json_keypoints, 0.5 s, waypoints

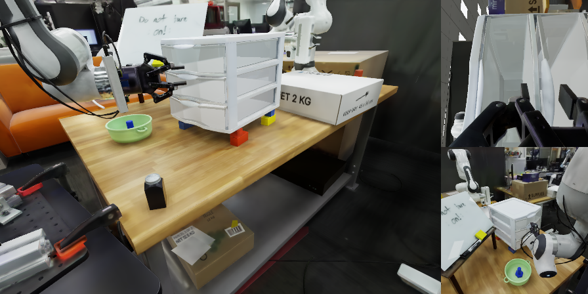R 536 10 213, 73 -68 3, 4 0 -100, 37. Camera 89 -474 315, 69 55 -46, 60 -80 -5
{"arm": {"points": [448.3, 92.1, 210.5, 535.0, 10.2, 242.0, 537.1, 10.3, 184.9]}}

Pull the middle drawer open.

{"arm": {"points": [447.5, 87.0, 203.2, 534.1, 4.1, 232.3, 534.5, 4.2, 175.0]}}
